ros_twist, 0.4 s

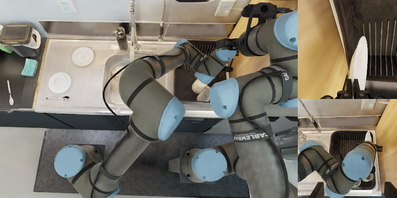R 380 -315 598, 46 1 -89, 0 -100 -1, 88. L 571 -422 245, 46 -30 -84, 20 95 -23, 4. Camera -13 -42 1204, 31 2 -95, 3 -100 -1

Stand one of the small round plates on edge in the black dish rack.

right_twist: {linear: {x: 0.000, y: 0.000, z: 0.000}, angular: {x: 0.00, y: 0.00, z: 0.00}}
right_gripper: {position: 0.088}
left_twist: {linear: {x: -0.002, y: 0.000, z: -0.055}, angular: {x: 0.00, y: -0.03, z: 0.03}}
left_gripper: {position: 0.000}
